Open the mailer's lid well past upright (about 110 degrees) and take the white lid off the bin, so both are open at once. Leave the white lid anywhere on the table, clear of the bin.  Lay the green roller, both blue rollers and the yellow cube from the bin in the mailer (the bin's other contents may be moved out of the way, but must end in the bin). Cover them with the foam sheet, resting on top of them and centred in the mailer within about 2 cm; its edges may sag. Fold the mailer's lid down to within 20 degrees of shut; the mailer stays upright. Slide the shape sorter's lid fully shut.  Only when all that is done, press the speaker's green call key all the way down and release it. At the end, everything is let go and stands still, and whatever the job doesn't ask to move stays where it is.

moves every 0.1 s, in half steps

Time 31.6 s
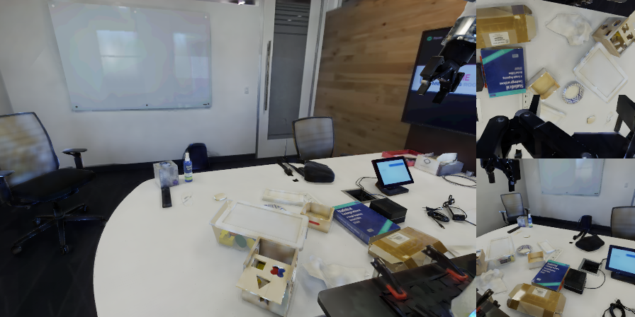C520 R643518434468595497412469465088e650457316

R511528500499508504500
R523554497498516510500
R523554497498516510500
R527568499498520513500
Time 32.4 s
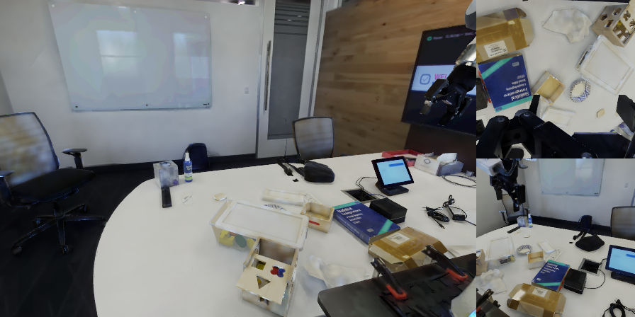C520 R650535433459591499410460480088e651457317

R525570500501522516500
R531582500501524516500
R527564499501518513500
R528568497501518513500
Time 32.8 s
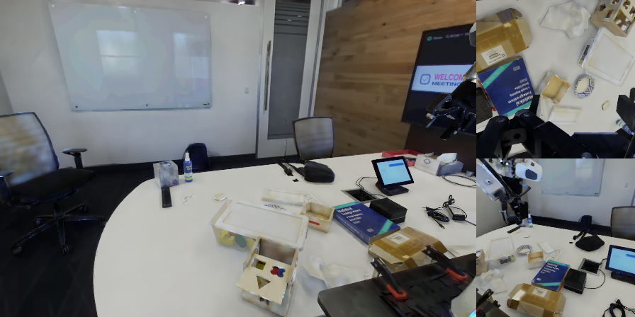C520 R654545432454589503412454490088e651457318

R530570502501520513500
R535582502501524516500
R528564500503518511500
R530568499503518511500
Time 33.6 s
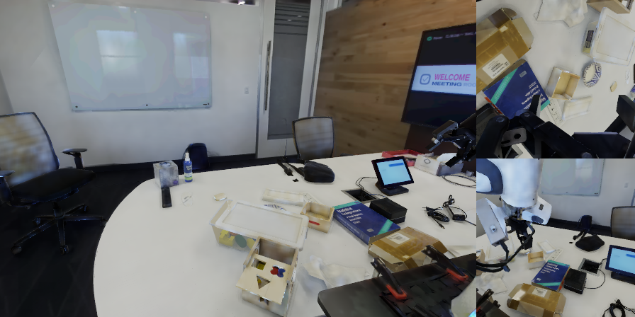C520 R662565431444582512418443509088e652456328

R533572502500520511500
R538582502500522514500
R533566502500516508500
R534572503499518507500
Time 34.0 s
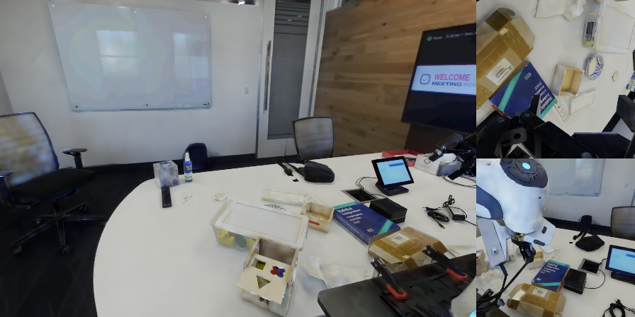C520 R667575430439578517424437518088e651456337

R534576506500520508500
R540586506498522510500
R534570503499516507500
R535574502496514507500
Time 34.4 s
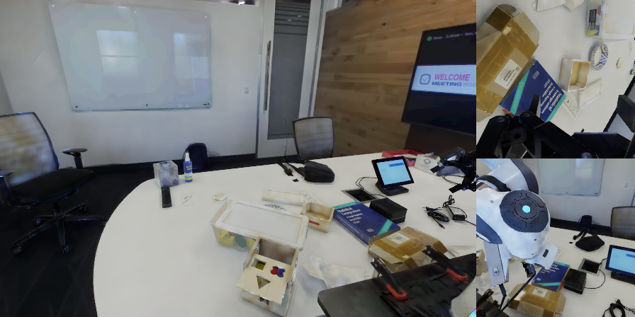C520 R670586430437575523430433526088e649457350

R537574503497516511500
R544580505498520513500
R541562502498514510500
R544568499496514510500
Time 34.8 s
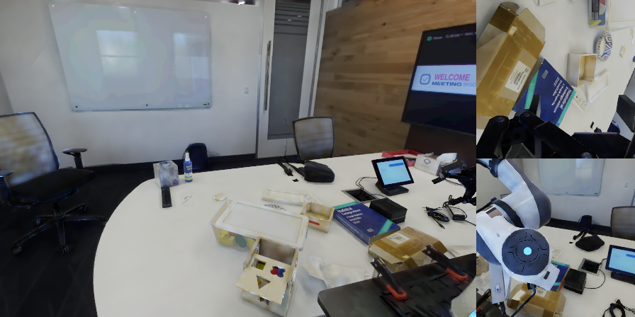C520 R674596430436572528436430533088e647461364

R542570503498516513500
R545580506498520516500
R535564505500514511500
R537570503498516513500
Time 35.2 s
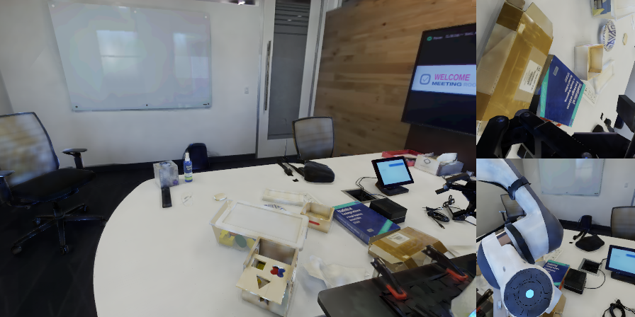C520 R679607429435568533445428541088e650470379

R538572507500518514500
R542580509500522517500
R534562506501516513500
R535568505501516513500
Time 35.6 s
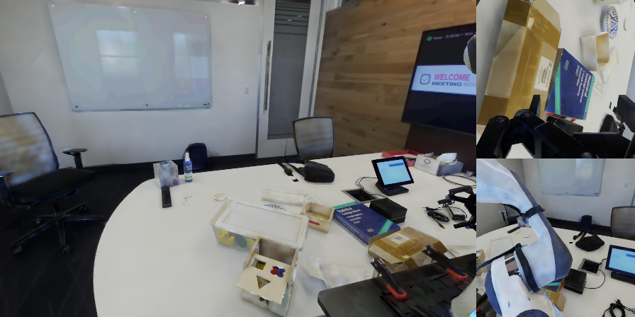C520 R684617429435565539454425547088e655479389

R535564507501516513500
R534562509501516513500
R532558507501514513500
R524542507501510510500
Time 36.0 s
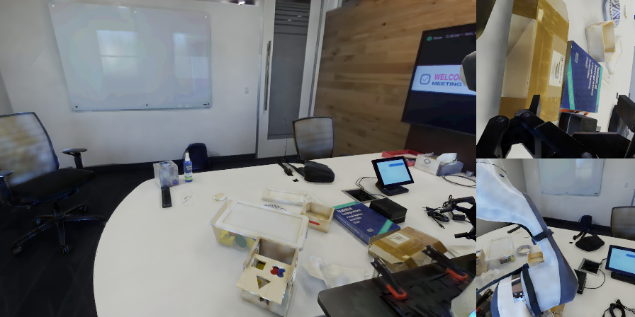C520 R688627428435562543461424552088e661488394

R521534510503510509500
R518526510504508507500
R517522511504508507500
R515520510504508507500
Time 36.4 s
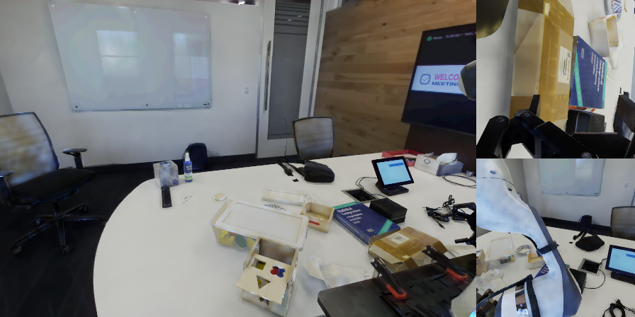C520 R690631428435561545465423554088e664492396

R514518509504508507500
R514516509504508507500
R513516507504508507500
R513514507504508507500
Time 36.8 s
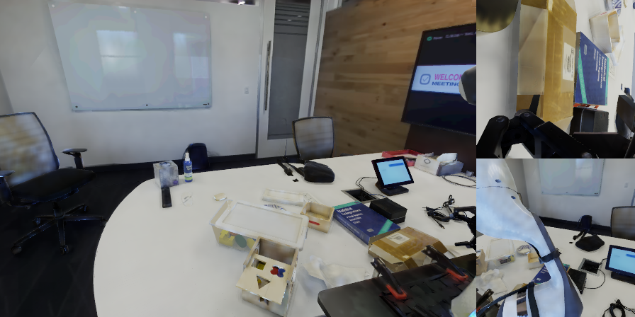C520 R691634428435560546468423555088e666495397

R511508509503506506500
R508504509503504506500
R507498510504504504500
R504496510504504504500
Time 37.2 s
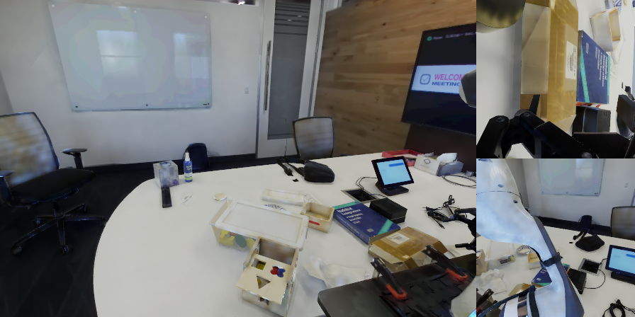C520 R692635428435560547469423555088e667497398

R504496510504504504500
R506496509504504504500
R504496507
R504498504
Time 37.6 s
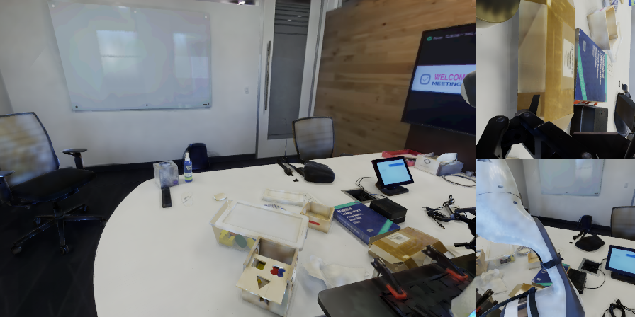C520 R692635429435558549470421554088e668497397

hold
hold
hold
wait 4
R501524501
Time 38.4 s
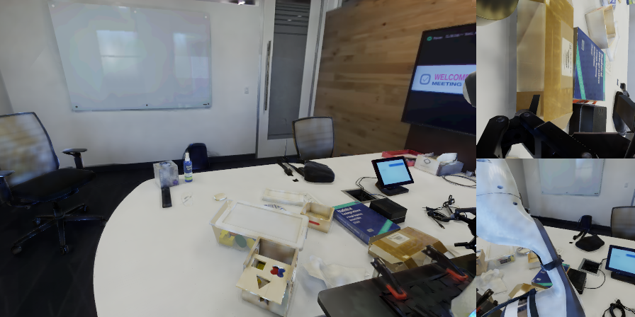C520 R692635429435557549471421554088e669498397

R503548506497498500500
R503570509
R506586509497496503500
R510592510
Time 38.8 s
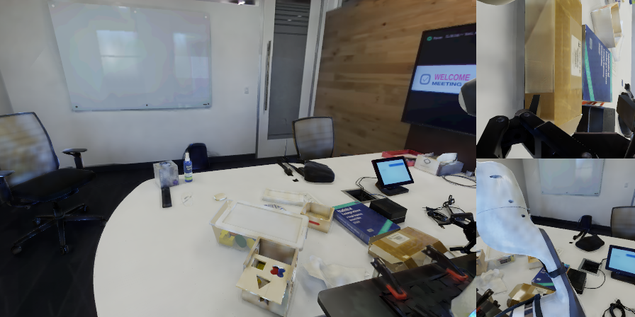C520 R691643431434557548472421554088e671504400

R513594510
R508576517
R503558525500496497500
R497536531
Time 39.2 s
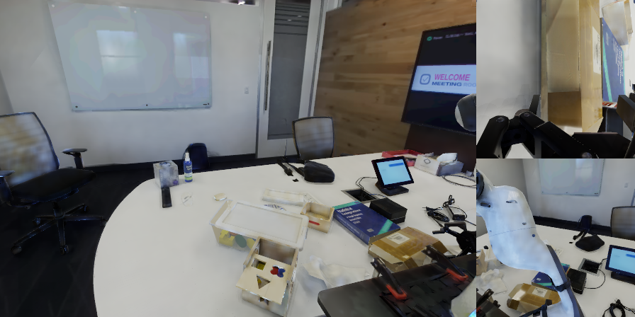C520 R691653434432556548473421554088e673513402

R494518534
R497502528
R497490520
R500476511496500496500
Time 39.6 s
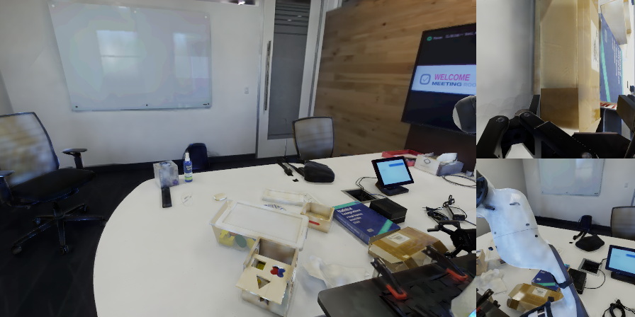C520 R690654438431555548473420553088e673515402

R500462506496500496500
R497432508496500496500
R493408507496500496500
R483388511494500494500
